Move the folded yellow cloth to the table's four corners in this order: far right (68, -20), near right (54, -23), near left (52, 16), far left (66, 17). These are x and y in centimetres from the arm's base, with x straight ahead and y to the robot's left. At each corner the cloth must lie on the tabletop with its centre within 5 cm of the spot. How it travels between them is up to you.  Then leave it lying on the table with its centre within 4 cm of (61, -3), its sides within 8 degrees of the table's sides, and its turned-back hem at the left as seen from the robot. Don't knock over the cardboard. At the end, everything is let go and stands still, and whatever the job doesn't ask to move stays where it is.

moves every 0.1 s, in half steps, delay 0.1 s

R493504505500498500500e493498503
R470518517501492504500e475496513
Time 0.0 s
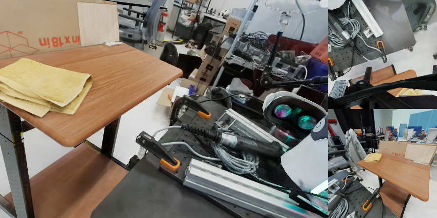C531 R511484326521596480430500429089e611399311

R438538535502484509500e446494528
R401564556504474513500e410494545
R369590574503464515500e373496565
R342616587505456515500e342506579
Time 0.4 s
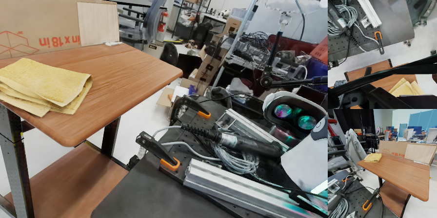C531 R503490331517597483435498424089e605399314

R325642594505450515500e317522590
R319666593505444515500e304540594
R321684589507440516500e301560589
R332694579507440516500e308578583
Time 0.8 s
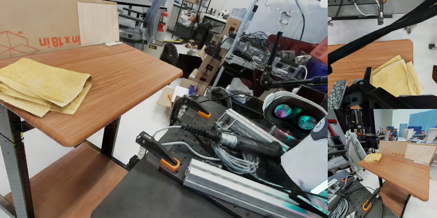C531 R481510344510599490455495411089e584401324

R348692570507440516500e324590576
R366682559507444516500e346596566
R389660547507450514500e372594552
R411628536506458511500e401582538
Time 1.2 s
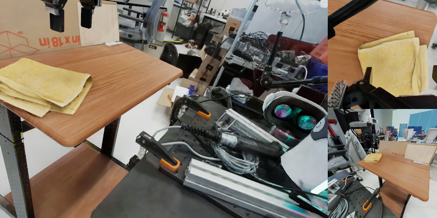C531 R462539353504600495482496402089e560412335

R436584526504470509500e432560523
R455542520505482505500e461536511
R469510514505488505500
R477494512504492503500
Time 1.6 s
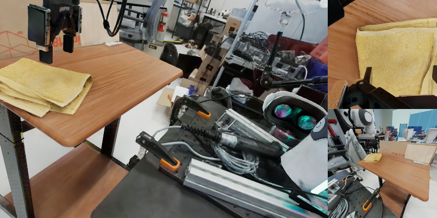C531 R454554356501600497495497400089e550420339

R482490509504494503500
R486492507
R490494508
R493496507
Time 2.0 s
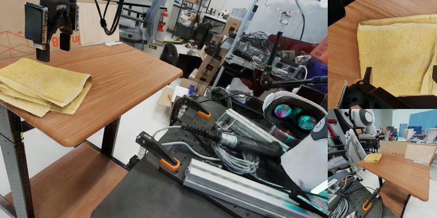C531 R453553356500600497497497400089e549421339

R495498505
hold
hold
hold
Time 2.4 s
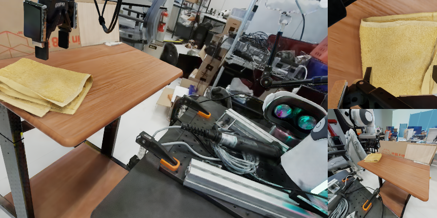C531 R452553357500600498498498400089e549421339

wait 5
R498522500
R494540501
R492542500
R487546502
R485542501
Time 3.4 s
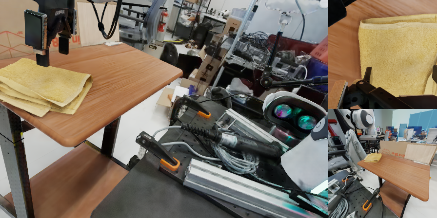C531 R452556357501600498499498400089e547423340

R485538501
R487534502
R489528502
R489524502
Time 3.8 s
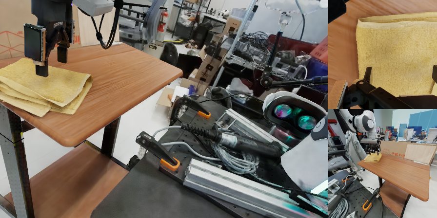C531 R452563357502600498499498400089e544427341

R489520502
R492520500
R492520500
R492514500501504504460
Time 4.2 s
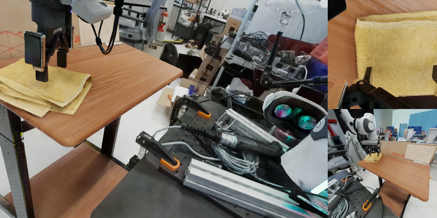C531 R451566357502600498499498400089e543428341

R492508500501504504460
R492504500501504504460
R492502498501504504460
R494502499501504504460
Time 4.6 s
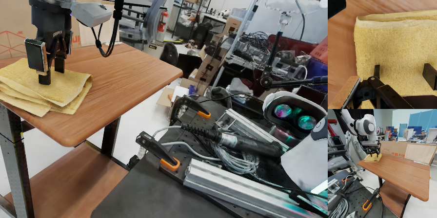C531 R451567357501600498499498400062e542429341

R498504498500504502460
R504508499500504500460
R506508499500504500460
R506508499500502500460
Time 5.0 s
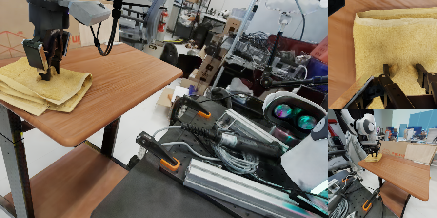C531 R449566357500600498498498400042e542429341

R506508499500502500460
R506506499
R506506499
R506506499
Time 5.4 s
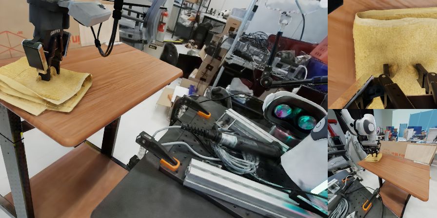C531 R449567357500600498497498400042e542429341

R506506499
R506506499
R506506499
R506506499
R506506499
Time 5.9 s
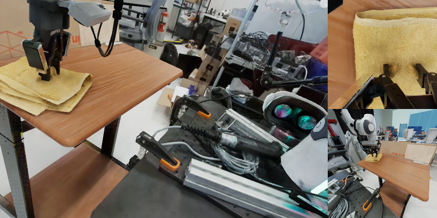C531 R449567357500600498497498400042e542429341

R506506499
R506506499
R506506499
R506506499
R506506499
R506506499
R506506499
R506506499
R506506499
R515504519500502498490
R522504541500506498490
R532502567500510498490
R541502590498514498490
R546500599498516500490
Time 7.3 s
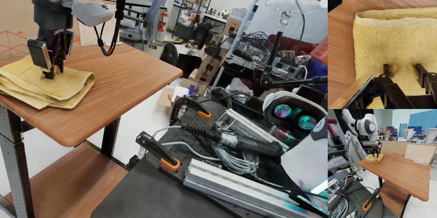C531 R450567360499600499495499400042e542429342

R548498599496516499490
R547496595496514499490
R544494588494514499490
R542494586494512499490
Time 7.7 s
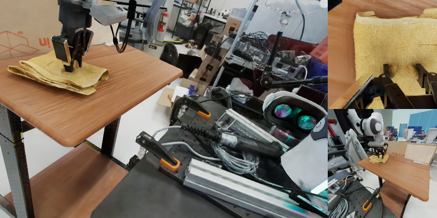C531 R455567376500600501485501401042e544429347

R542494588494512501490
R540494587494512501490
R537494591494512501490
R535494592496512501490
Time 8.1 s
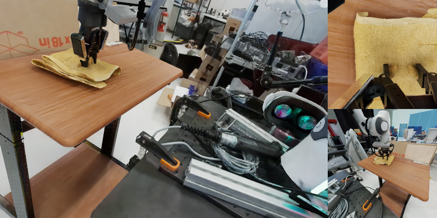C531 R461567389500600500476500403042e546429351

R531494592496510501490
R527496591494510501490
R523496590494510501490
R523498590494512501490
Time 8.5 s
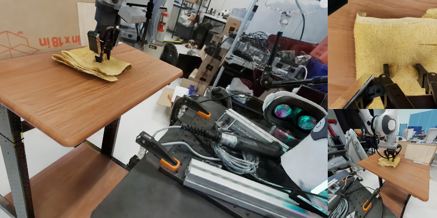C531 R467567403500600501468501405042e549429355

R523498590492510500490
R523498590492510500490
R523498592492508500490
R523498592492504500490
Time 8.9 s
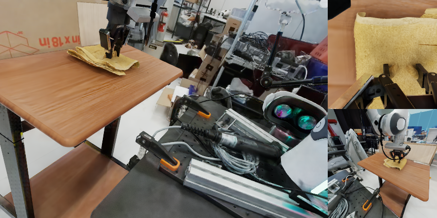C531 R473567419499600502460501408042e550432361

R523498592492500500490
R521498592492498500490
R520498594492496500490
R520498594492494500490
